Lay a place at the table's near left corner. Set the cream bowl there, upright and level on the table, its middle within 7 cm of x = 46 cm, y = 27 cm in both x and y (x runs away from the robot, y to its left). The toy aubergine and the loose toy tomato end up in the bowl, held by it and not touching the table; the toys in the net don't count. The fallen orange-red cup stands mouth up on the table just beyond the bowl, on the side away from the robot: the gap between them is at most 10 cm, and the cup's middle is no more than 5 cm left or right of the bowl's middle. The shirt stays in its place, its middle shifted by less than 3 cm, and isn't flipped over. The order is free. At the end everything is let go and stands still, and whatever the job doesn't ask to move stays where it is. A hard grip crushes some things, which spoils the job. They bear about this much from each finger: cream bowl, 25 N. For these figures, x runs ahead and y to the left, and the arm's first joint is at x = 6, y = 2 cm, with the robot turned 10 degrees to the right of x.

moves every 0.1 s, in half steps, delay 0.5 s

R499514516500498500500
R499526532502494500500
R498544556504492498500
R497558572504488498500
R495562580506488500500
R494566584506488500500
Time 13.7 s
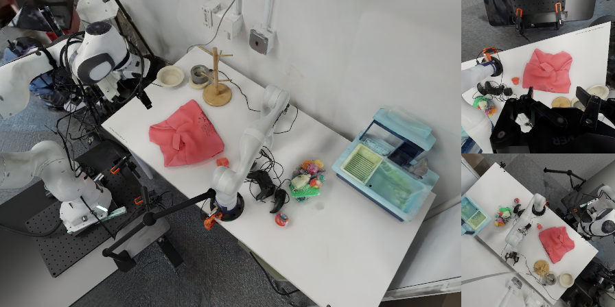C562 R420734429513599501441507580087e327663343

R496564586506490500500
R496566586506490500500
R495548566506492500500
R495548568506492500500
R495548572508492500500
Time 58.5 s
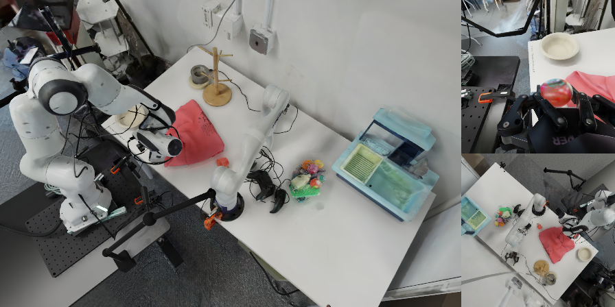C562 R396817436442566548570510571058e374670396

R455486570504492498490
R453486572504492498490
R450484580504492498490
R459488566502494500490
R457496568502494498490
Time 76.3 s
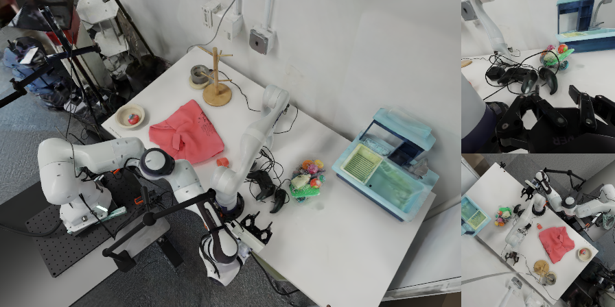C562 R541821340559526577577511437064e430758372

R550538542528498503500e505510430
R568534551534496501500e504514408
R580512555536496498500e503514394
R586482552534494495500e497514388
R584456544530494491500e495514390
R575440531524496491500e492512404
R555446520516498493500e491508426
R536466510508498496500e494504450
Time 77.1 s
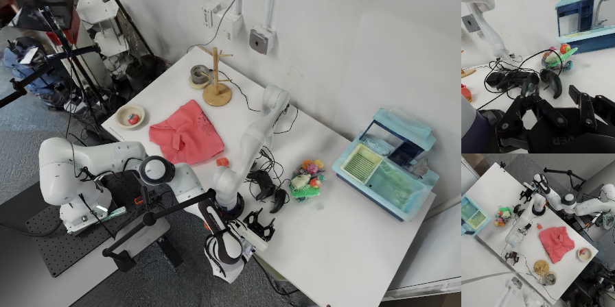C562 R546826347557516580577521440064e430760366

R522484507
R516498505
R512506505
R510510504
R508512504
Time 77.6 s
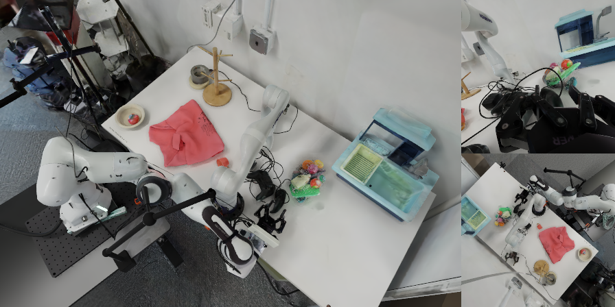C562 R558819354556498583580528447064e429762352

R506508502
R504504500
hold
hold
hold
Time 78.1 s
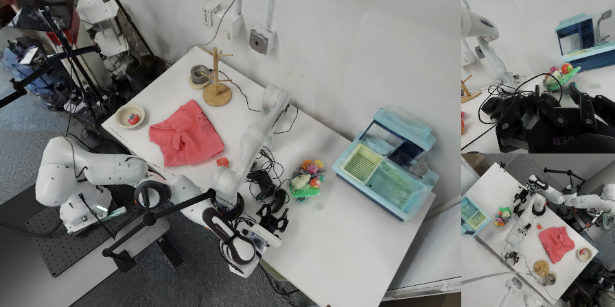C562 R559817354555497583581528448064e429763349

hold
hold
R500504504498500500500e502498502
R497522512490496502500e500498498
R495544522480492505500e498500492
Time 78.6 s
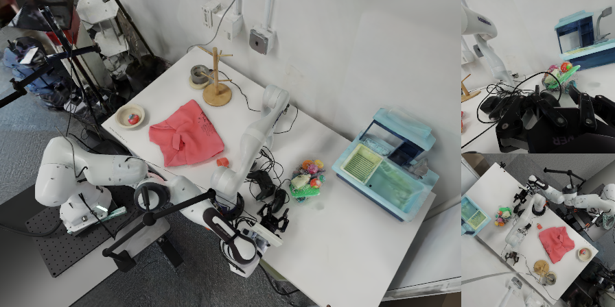C562 R560818354555498583580528447064e429763348

R495560528468488505500e497502486
R493566528460484504500e497502480
R493566522454482500500e495504476
R493556512454482498500e493506476
R494544504460484494500e493506478
R494532500472488495500e495508482
R494520500484492495500e495510486
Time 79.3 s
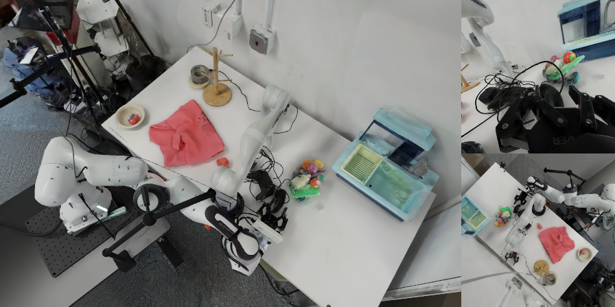C562 R559827358551512585582525448064e429762347

R494514500494496496500
R494512500
R494512502
R494512502
R494512504
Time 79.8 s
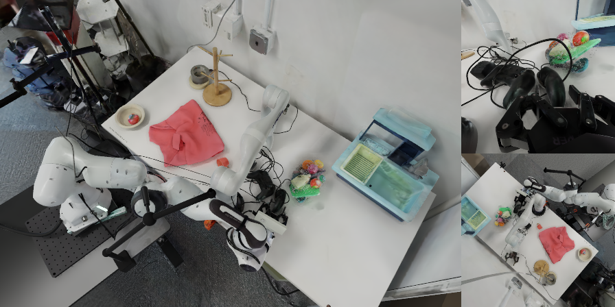C562 R559834359543532584586513451064e428762344

R494512504
R494512504
R494510504
R496508504
R498502502
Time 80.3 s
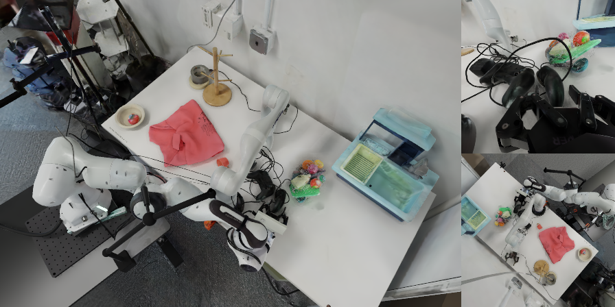C562 R559834359543533584587511451064e428762343

hold
hold
hold
hold
hold
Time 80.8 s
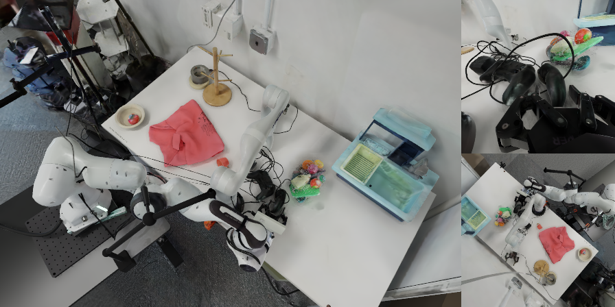C562 R558835359543533584587511451064e428763343

hold
R500500500500500502460
R500500500500500502460
R500500500500500502460
R500500500500500502460
R500500500500500502460
R500500500500500502460
R500500500500500502460
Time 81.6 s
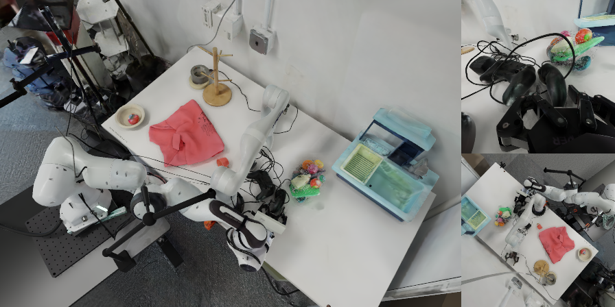C562 R558835359543533584587511452056e428763343

hold
hold
hold
hold
hold
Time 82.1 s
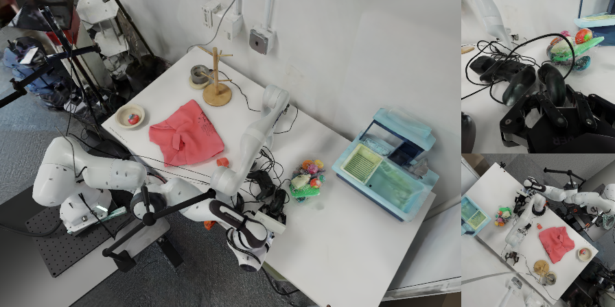C562 R558835359543533584587511452048e428763343

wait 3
R500496502504500500490e500502500
R500486508518504503490e500502504
R497470514534508505490e502502510
R497452514550514508490e505498518
R500434506562516507490e507492526
R500418492566518505490e511488532
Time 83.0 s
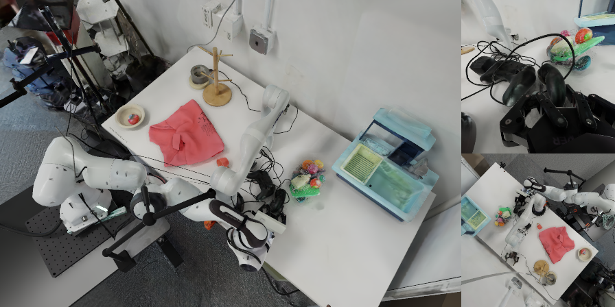C562 R558835359543533584587511452048e428763343

R499408476566518503490e510486536
R498408464558518501490e512482541
R496418462548514498490e512480539
R495440470532512497490e511482534
R497464480518508499490e509482526
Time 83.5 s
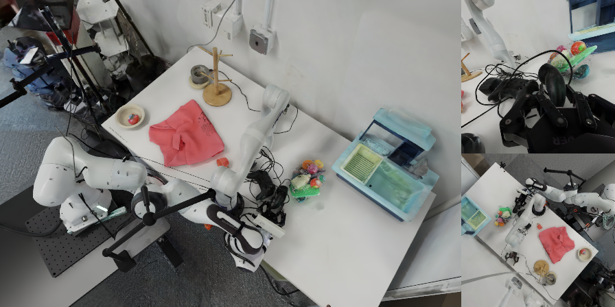C562 R558827362547512587583527452048e427765344

R498482490508506500490
R500488494
R502488496
R502488494
R502488494
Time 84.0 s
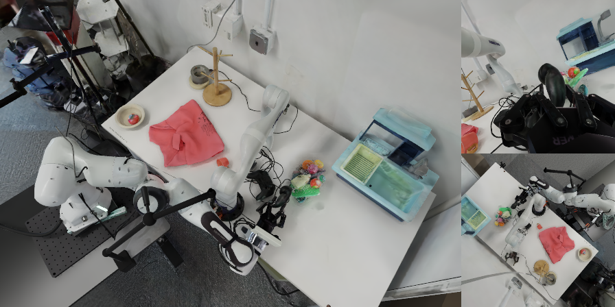C562 R558813356554482582580542457048e428765347

R502490494
R500496492
R498500492
R498502492
R498504494
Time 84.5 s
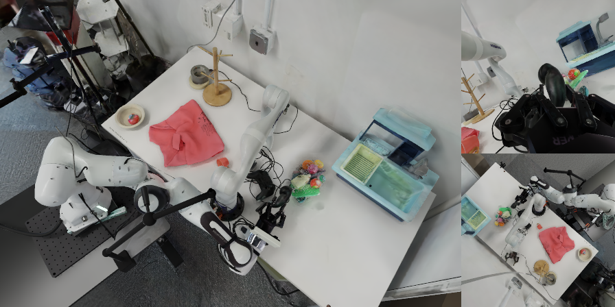C562 R558812357554480582580543458048e428764348

hold
hold
hold
hold
R496508502498500500490e500502500
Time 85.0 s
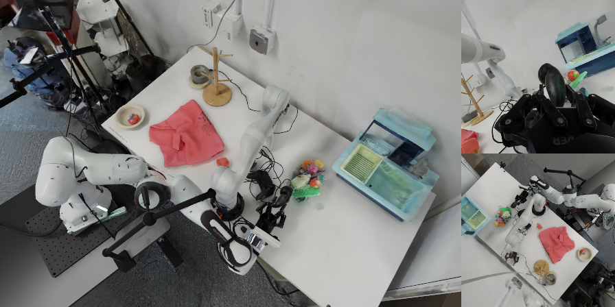C562 R558811356555481581579543456048e429762350

R484534499486498503490e501500514
R464564492470498507490e505494534
R443586482452496508490e507488560
R427588467436494509490e508482582
R420568450426494507490e506478598
R420532441422494503490e503474606
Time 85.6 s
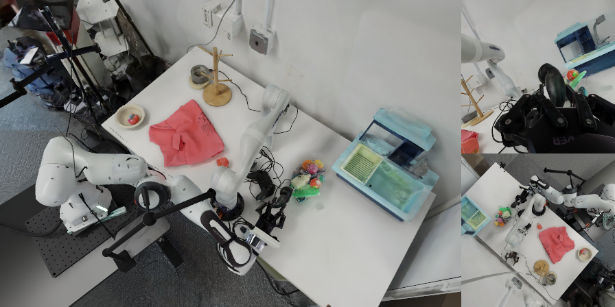C562 R557812355556481581578544456048e429762352

R427496439426494499490e499472606
R436474449436494495490e496476596
R451474466450496496490e493482576
R465488482468496497490e494490550
R476504493480496499490
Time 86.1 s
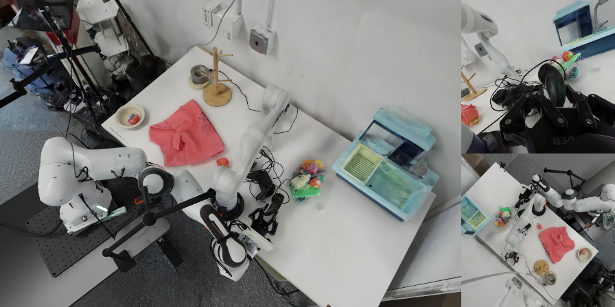C562 R549823350556506583577534446048e430760360

R484512499488496499490
R488512499490494500490
R492510500492494500490
R494510500492494500490
R496506500494494500490
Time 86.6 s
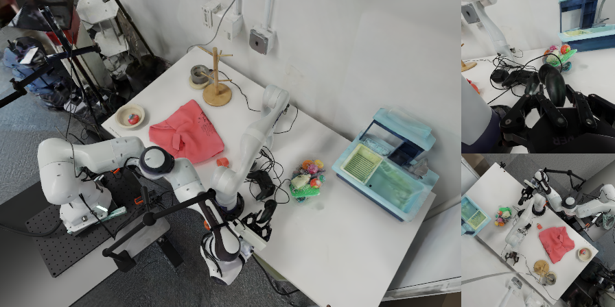C562 R541818342556529578578515439048e430757374

R498504500496496500490
hold
hold
hold
hold
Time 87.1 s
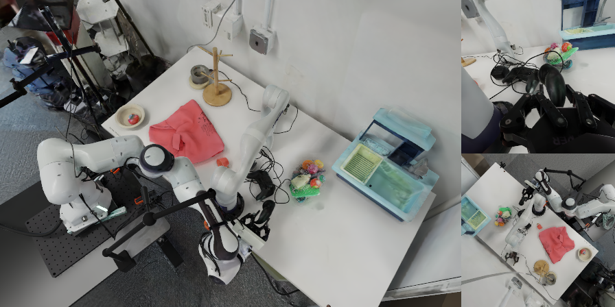C562 R539819341555532577578513439048e430756375

R500500498498500502490e500498498
R496502492494500502490e502492500
R487502481488500503490e504482502
R477502469482498503490e504470504
R466500456476498503490e506456508
R454496446470498505490e505444514
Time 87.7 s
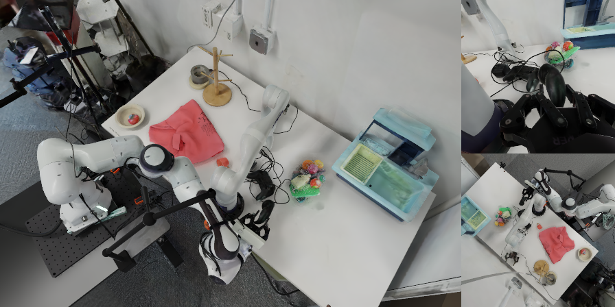C562 R539819342554533578579512440048e430756375

R441494439466498505490e505432520
R427494437462498506490e503424526
R411494436462496508490e501416528
R393494439462492510490e497412530
R376492445463488512490e495408532
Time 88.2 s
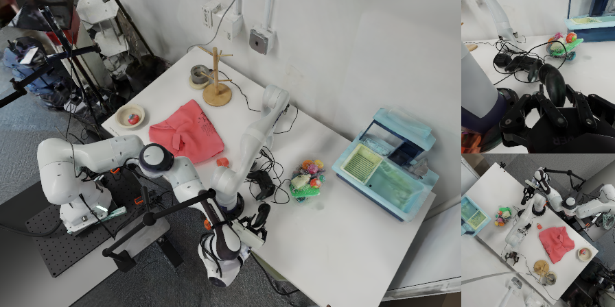C562 R534822337549543576581508442048e430753375

R364490452465486513490e491408532
R356488460469484515490e487408531
R349486467473482515490e485408529
R347486477479480515490e483410527
R350484486483478513490e481414523
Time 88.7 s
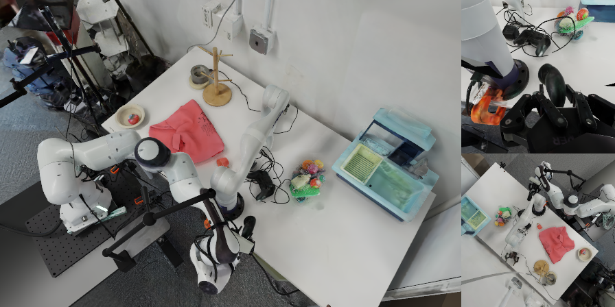C562 R517823324539564566586502448048e431742375

R360484492487478511490e479420521
R376484499490480510490e479428521
R396484503492484508490e479436519
R420486509494488506490e481446519
R448490510494492502490e483456517
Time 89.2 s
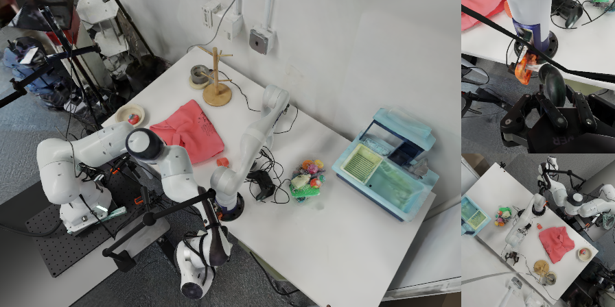C562 R488822314519579558592506462048e430729377

R474494511e487468515
R490498510
R498500508
R498500506
R500500504
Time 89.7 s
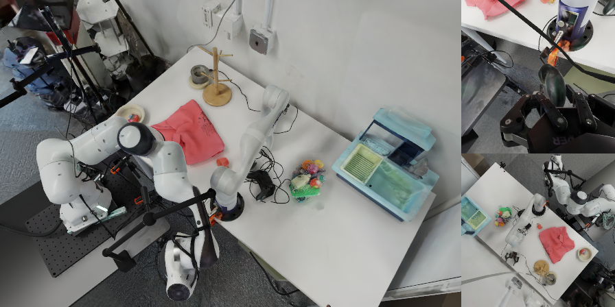C562 R466819311504583556596513474048e428720378

R500500506
R500500506
hold
hold
hold
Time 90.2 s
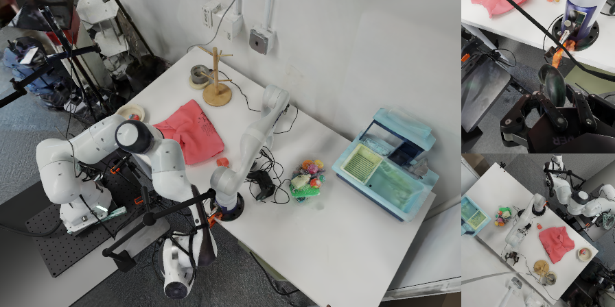C562 R464819312503583555596512476048e427718379

hold
hold
hold
hold
R502500496
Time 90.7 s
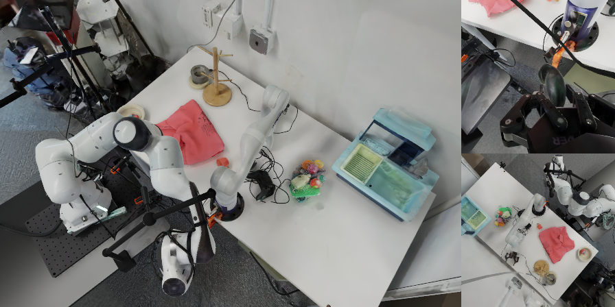C562 R464818313504584554596511475048e426716381

R502500496
R502500496
R502500496
R504500498
hold
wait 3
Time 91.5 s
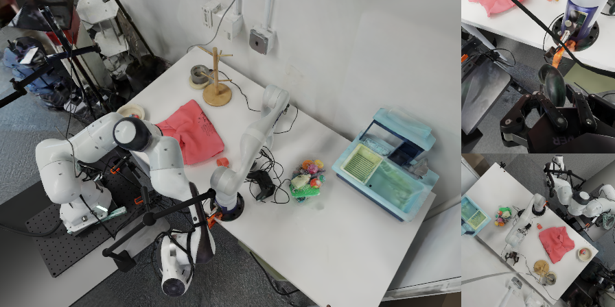C562 R464819313505584554596511475048e426716381

hold
hold
R489500520502496502490
R480498539502492504490
R471496565502484504490
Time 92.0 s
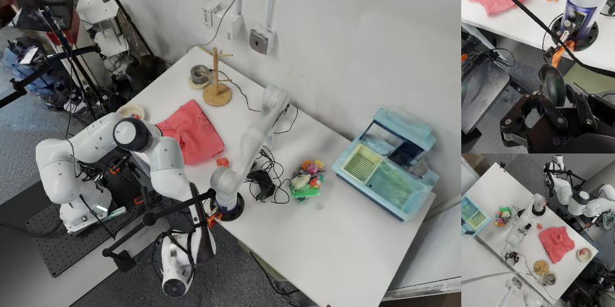C562 R464819313504584554596511475048e426716381

R462494588502480504490
R456492600502478504490
R451488604502478504490
R448486602502478502490
R448482596502478500490
R457482570502486500490
R457480568502486498490
R457480570504484498490
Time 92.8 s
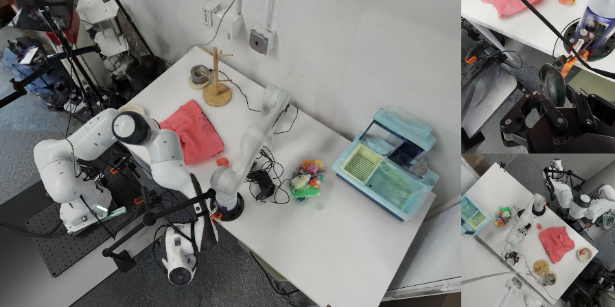C562 R460820324496583555598515486048e424715387

R452478580504480498490
R461480566504484498490
R459478572504484498490
R457478574504484498490
R452476582504480498490
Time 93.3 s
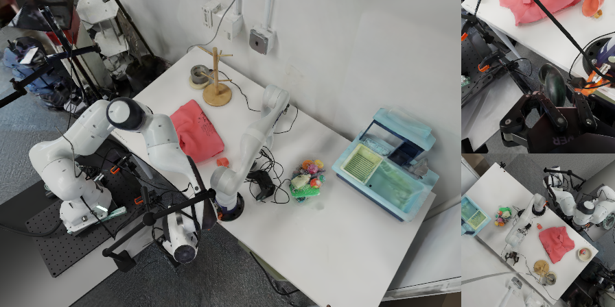C562 R453819341485582556598518500048e416713400

R459478566504486498490
R459478570504484500490
R457478572504482500490
R452478580506480500490
R461478564506484498490
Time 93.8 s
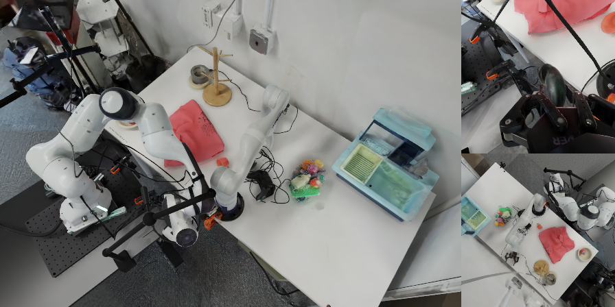C562 R448818353478580555598518511048e410710408

R459478566506482498490
R457478570506480500490
R453476578506478500490
R461478562504482500490
R459478566504482500490
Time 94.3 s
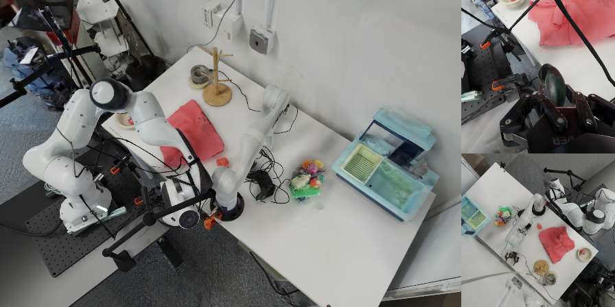C562 R441817367470579554595520524048e401708416

R457478570506480502490
R455478578506476502490
R461480560506482502490
R459482564506480502490
R457482566506480502490
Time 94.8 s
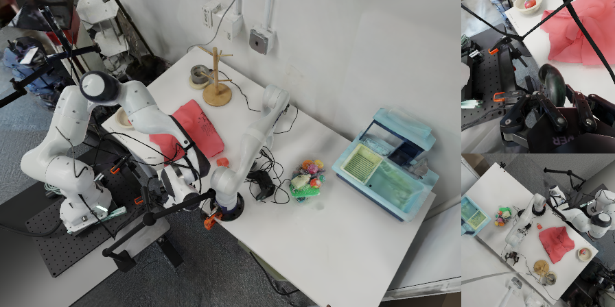C562 R435816380461577551590520538048e391705422

R453482576506476504490
R461484560504482502490
R459486566504480504490
R457486570504478504490
R455486578504476506490
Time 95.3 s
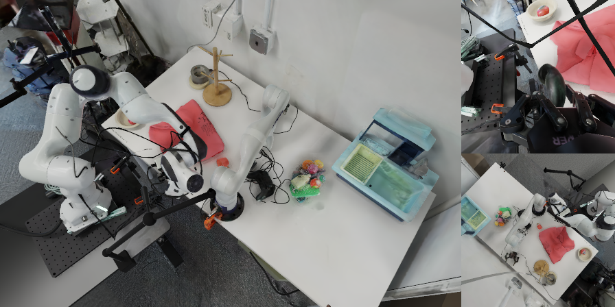C562 R429815395452574547583521552048e381703426

R463486562504480504490
R463486566502480504490
R461486568502480504490
R457484578502476506490
R463486562500482506490
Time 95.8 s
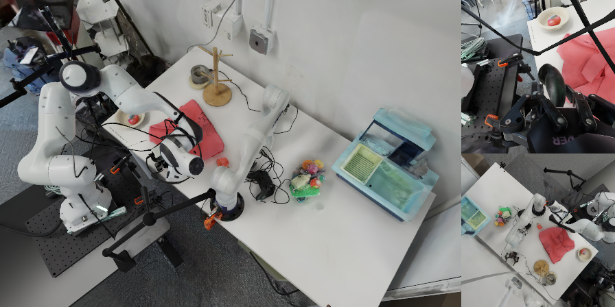C562 R421813408443572541573521565048e372702429

R461486566500482506490
R459486570500480506490
R455484578500478506490
R463486562498482504490
R461486564498482504490
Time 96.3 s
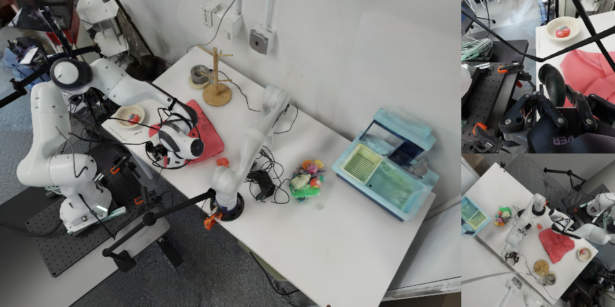C562 R415812421436570533561520577048e364700430

R457486566498480504490
R453486574500478504490
R461488560498484504490
R457488562498482502490
R455488564498482502490
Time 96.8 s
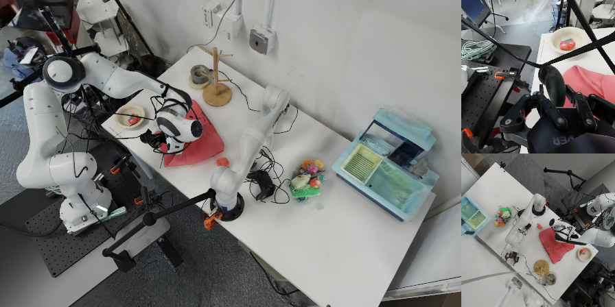C562 R409811433432569525550519584048e357700431

R451488572498478502490
R459490558496484502490
R457490560496484500490
R455490562496482500490
R451492570496480500490
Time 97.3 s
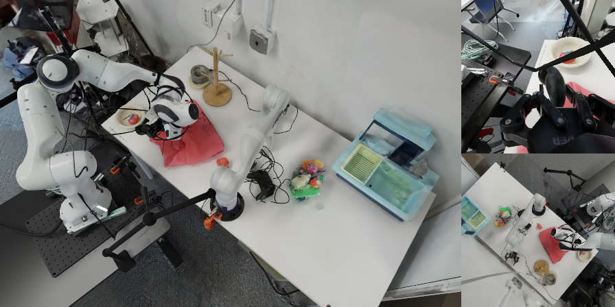C562 R402810446429568516537518591048e351699431

R460494556496484500490
R455494558496482498490
R455496560496482496490
R451498568496480496490
R460500552496484496490
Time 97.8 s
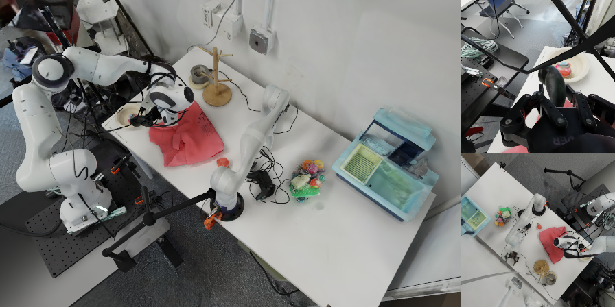C562 R395809458428569507524516596048e346700431

R458512554496484494490
R458522556496484492490
R457528560496484490490
R458554554494486490490
R462578544495490488490
